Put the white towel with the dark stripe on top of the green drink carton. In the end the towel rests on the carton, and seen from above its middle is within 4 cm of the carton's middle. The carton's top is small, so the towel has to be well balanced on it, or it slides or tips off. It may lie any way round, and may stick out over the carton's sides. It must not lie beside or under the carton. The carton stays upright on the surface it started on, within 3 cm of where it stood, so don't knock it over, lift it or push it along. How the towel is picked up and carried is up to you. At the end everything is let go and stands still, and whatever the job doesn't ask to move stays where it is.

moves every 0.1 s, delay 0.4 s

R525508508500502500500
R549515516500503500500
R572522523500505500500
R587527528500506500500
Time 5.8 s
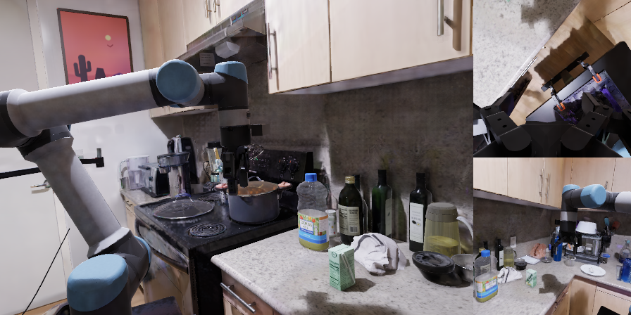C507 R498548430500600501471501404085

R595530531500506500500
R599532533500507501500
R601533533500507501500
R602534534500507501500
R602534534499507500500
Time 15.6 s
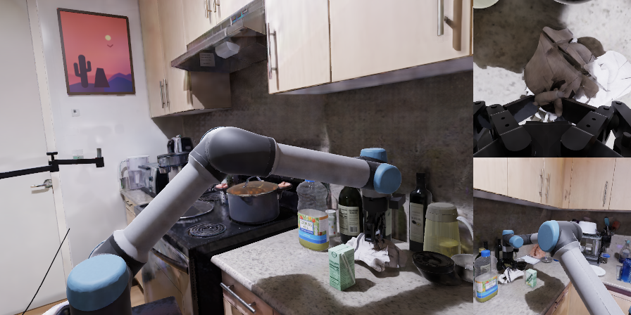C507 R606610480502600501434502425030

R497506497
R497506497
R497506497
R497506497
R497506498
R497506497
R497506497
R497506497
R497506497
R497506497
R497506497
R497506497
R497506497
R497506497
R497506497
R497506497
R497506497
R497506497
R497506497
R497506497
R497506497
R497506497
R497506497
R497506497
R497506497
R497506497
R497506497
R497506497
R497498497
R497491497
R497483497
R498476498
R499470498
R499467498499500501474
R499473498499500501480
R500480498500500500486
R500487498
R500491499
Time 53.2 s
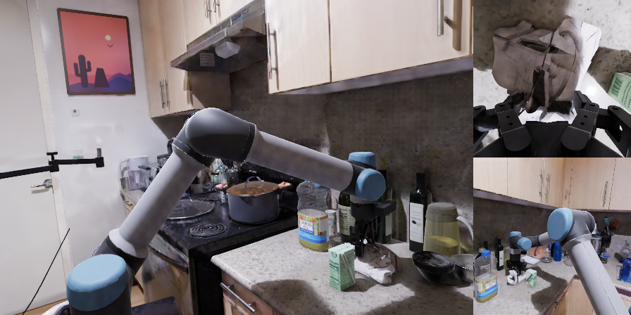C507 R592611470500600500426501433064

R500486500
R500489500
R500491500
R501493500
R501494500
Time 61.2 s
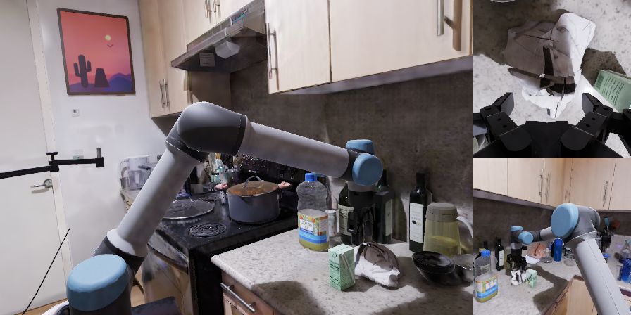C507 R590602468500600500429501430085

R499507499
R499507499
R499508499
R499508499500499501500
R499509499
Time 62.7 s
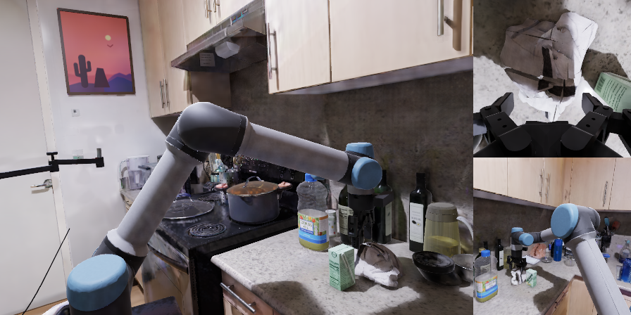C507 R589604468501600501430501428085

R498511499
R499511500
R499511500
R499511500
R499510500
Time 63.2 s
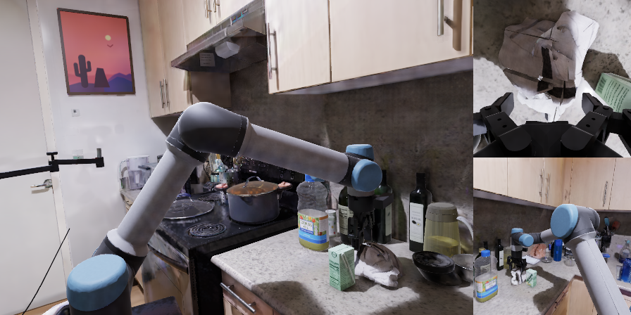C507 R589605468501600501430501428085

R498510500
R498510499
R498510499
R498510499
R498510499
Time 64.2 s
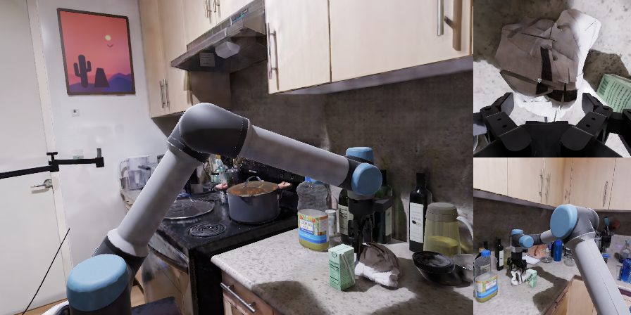C507 R589607468501600501430501428085

R498511499
R498510499
R498510500
R499510500
R499510500
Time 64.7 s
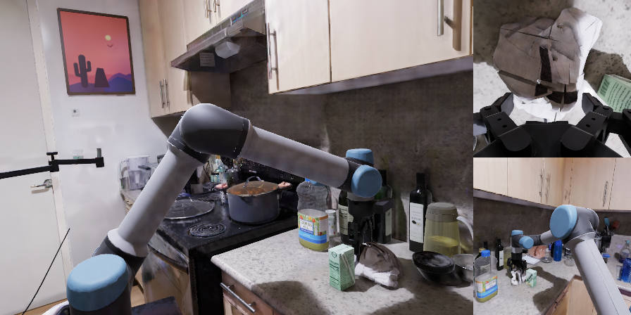C507 R589608468501600501430501428085

R498511500
R498511499
R498511499
R498511499
R498511499
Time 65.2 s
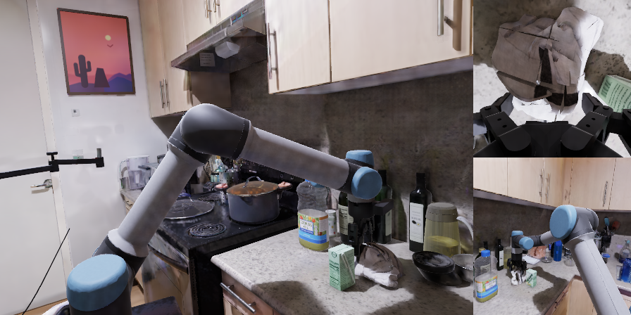C507 R589609468501600501430501428085

R498511499
R498511499
R498511499
R498510499
R498509500
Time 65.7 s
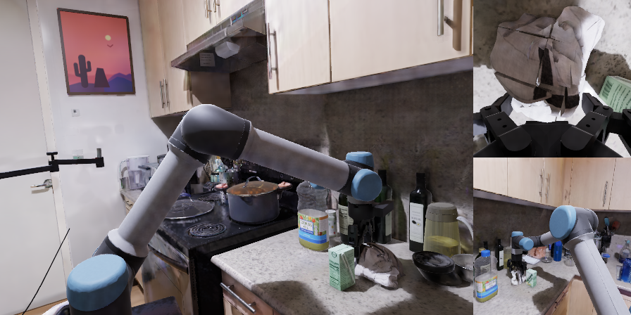C507 R589611468501600501430501428085

R498509500
R498508499
R498508499
R498506499
R499504500
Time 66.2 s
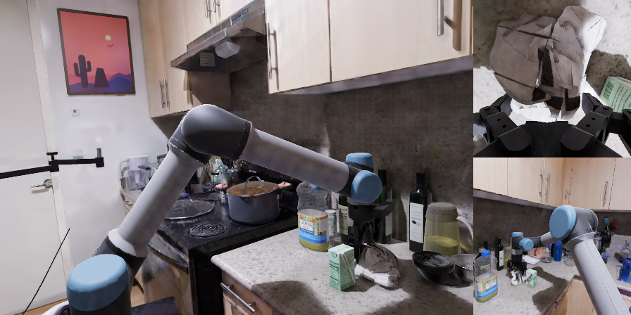C507 R589611468501600501430501428085

hold
hold
hold
hold
R500498500
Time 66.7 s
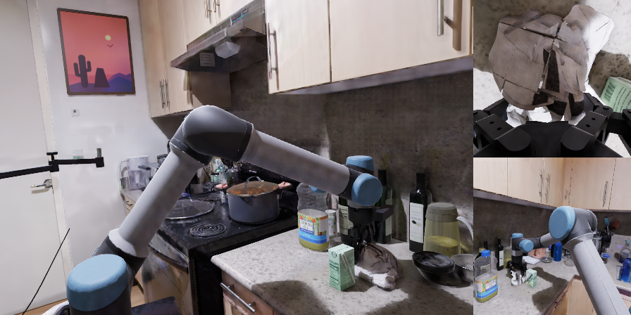C507 R589614467500600500430500428085

R500498500
hold
hold
hold
hold
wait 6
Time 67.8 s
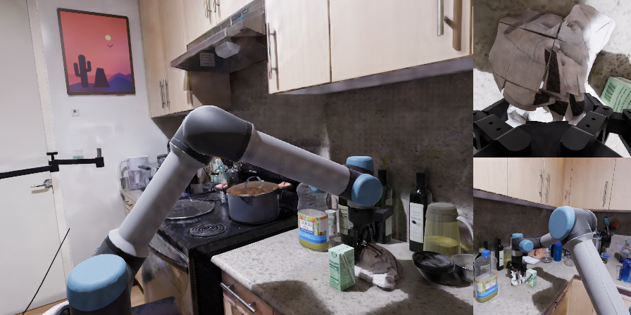C507 R589614467500600500430500428085

hold
hold
hold
R500500500500500500488
R500499500500500500488
R500499500500500500488
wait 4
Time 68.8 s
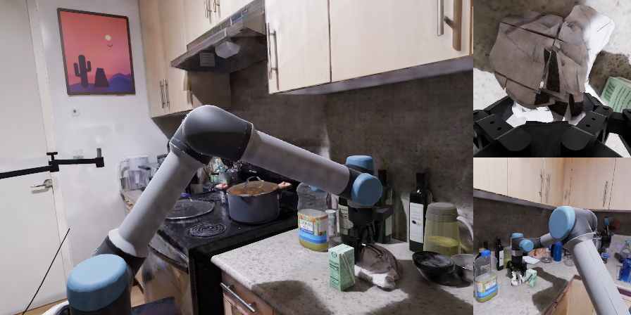C507 R589613467500600500430500428080

hold
hold
hold
hold
hold
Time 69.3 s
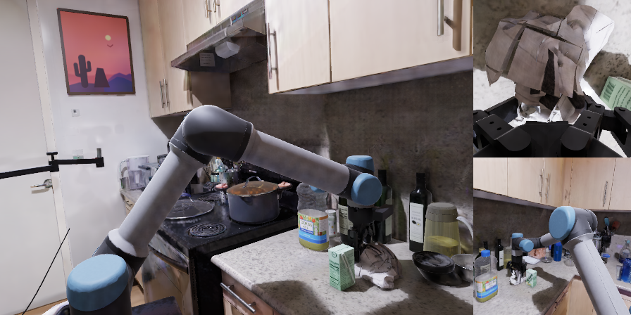C507 R589613467500600500430500428073

hold
R500497500
R500495500
R500493500
R501491500
R501489500
R501488500
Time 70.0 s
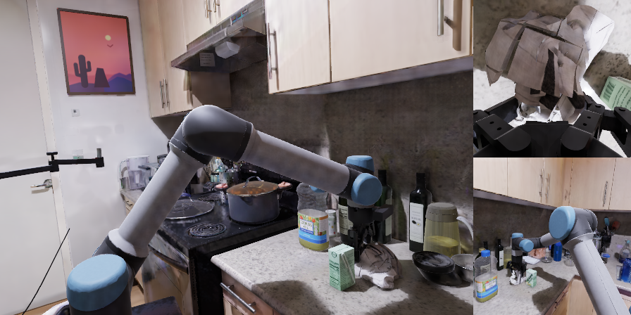C507 R589613467500600500430500428073

R500487500
R500488500
R500490500
R500493500
R500496500
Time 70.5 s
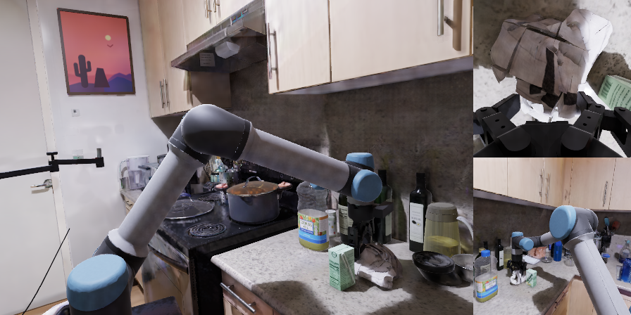C507 R589611467500600500430500428073

R501497500
R501498500
R501498500
hold
hold
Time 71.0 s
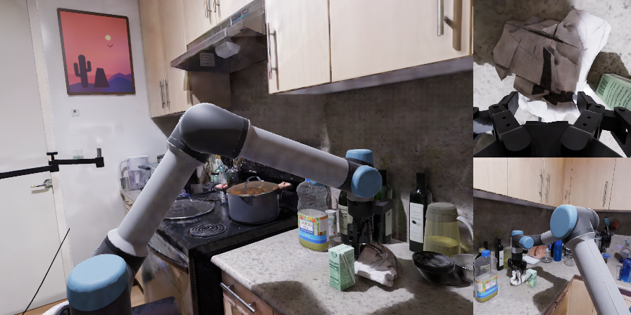C507 R588609467500600500430500428073

hold
hold
hold
hold
hold
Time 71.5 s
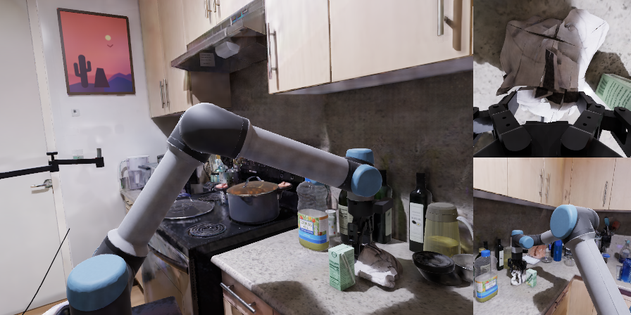C507 R589608467500600500430500428073

hold
R499500499498500501512
R498500498497500503512
R497499500493500507512
R496500501489500511512
R496500504486500514500
R495501506484500516500
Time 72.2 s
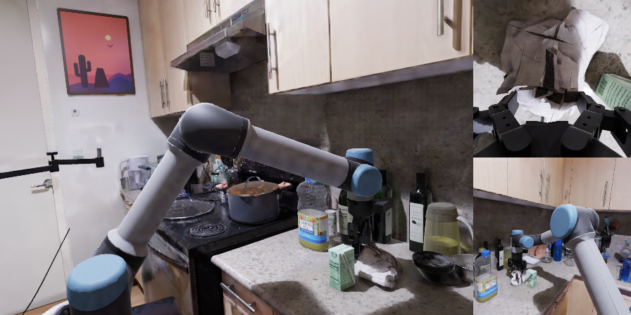C507 R589608467500600500430500428073

R496501508483500517500
R497502509482500517500
R498502508486500513500
R498503506490500509500
R498503504494500506500
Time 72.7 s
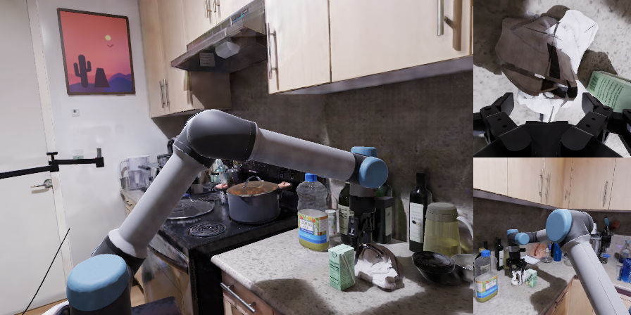C507 R588607467489599489431485429085

R498504502497500503500
R499504501
R499504501
R499503501
R500502501
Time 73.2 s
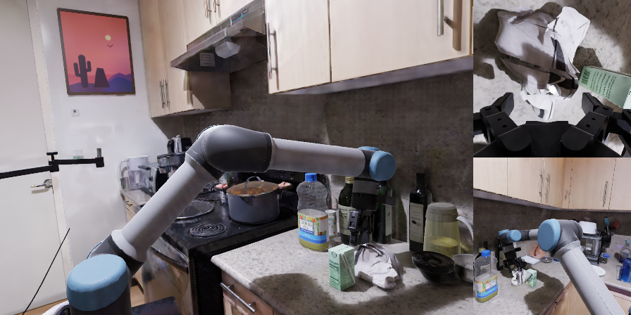C507 R587606469477595476434467432085

hold
hold
hold
hold
hold
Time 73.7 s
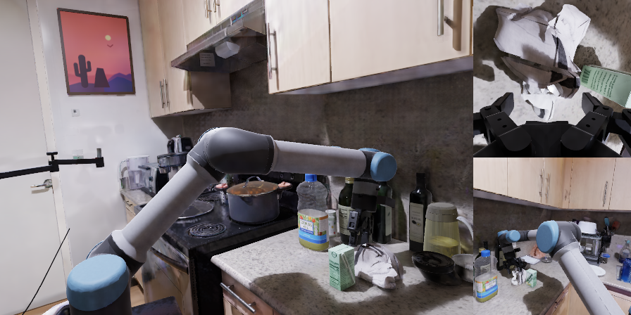C507 R587607470476594475434466433085

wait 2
R500498499
R500498499
R500498498
R500498497
R500498496
R500499496
R501499496
R501500496
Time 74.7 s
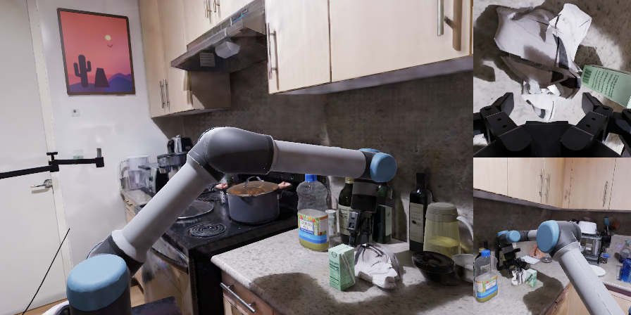C507 R587607470476594475434466433085

R501500496
R500501497
R500502497
R500503498
R500503498
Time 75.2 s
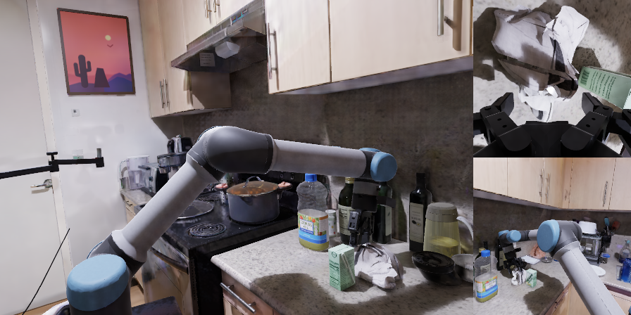C507 R587607469476594476434466433085

R500503498
R500504498
R499504498
R499504498
R499504498
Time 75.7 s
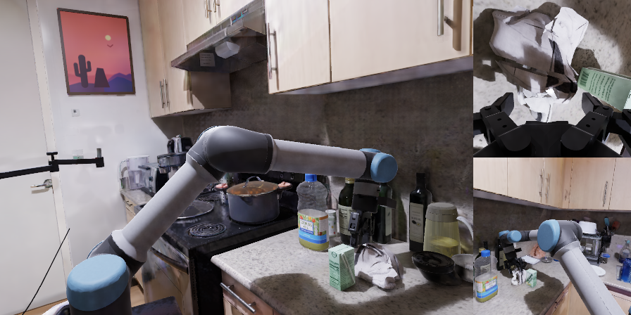C507 R587607468476594476434466433085

R500503498
R500503498
R500504499501500499500
R500504499
R500504499
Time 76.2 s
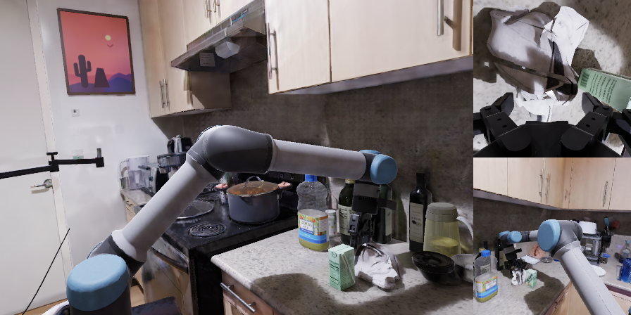C507 R587608467476594476434466433085

R499504499502500499500
R499504499
R499505499502500498500
R500504500
R500504500
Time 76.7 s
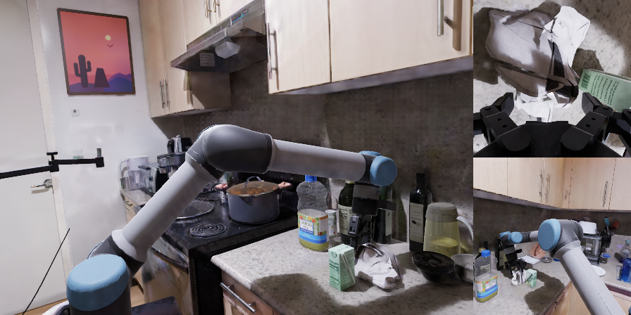C507 R587609467477594476434467433085

R500504500502500498500
R500504499502500498500
R499504499503500497500
R499504499503500497500
R499504499503500497500
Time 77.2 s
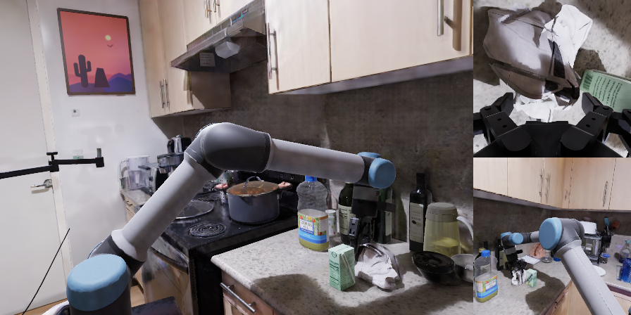C507 R587611467478595478434469432085

R499504500502500498500
R500504500502500498500
R500504500502500498500
R500504500502500498500
R500505500502500498500
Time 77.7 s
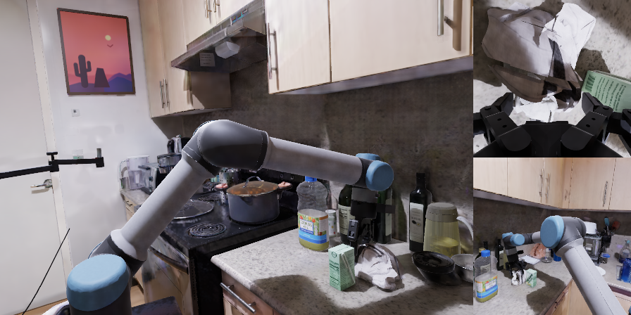C507 R586612467481596481433473431085

R500505500503500498500
R500505500503500497500
R500505500503500497500
R500505499503500497500
R500504499
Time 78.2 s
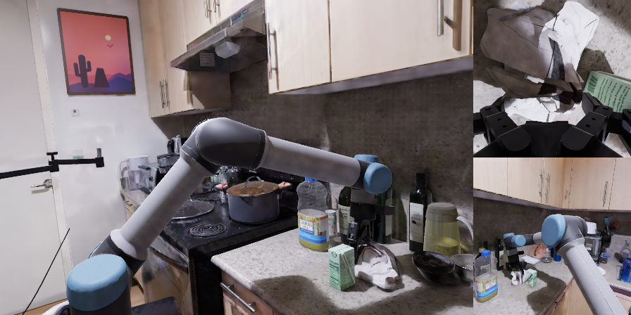C507 R586613466483597483432476431085

R500504499
R500503500502500498500
R500504500
R499504500502500498500
R499504500502500498500
